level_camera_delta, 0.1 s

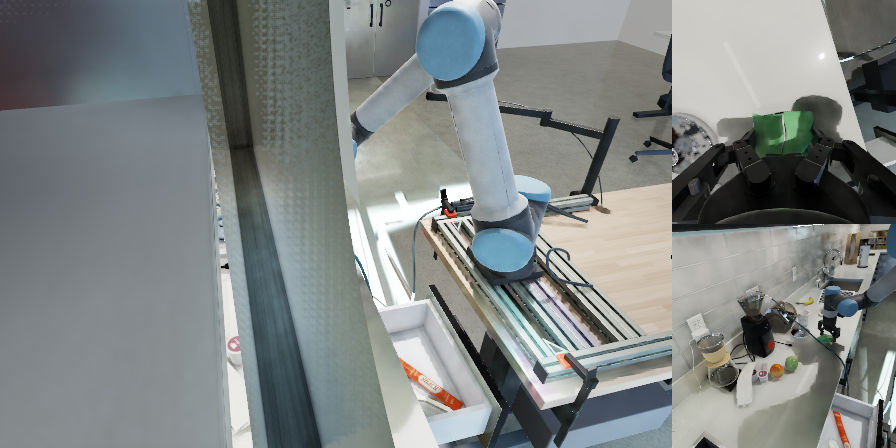R -108 731 1035, -3 100 0, 99 3 -16, 78. Camera 774, 0 58 81, 100 0 0

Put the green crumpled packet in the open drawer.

R499498501500500501499
